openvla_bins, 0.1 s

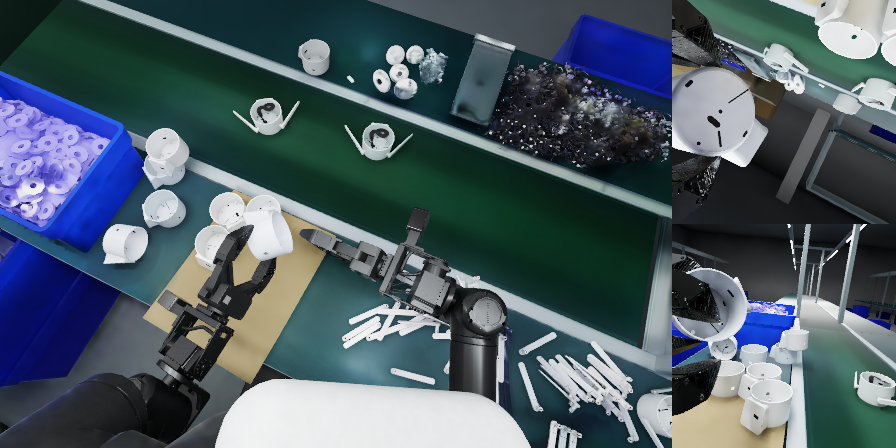R -56 26 714, -86 -33 39, 30 30 90, 37. L -142 24 698, 44 -82 37, -34 -53 -77, 82. Camera 897, 0 -32 -95

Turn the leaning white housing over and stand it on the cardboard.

121 129 131 127 129 128 98 128 128 128 128 128 128 189
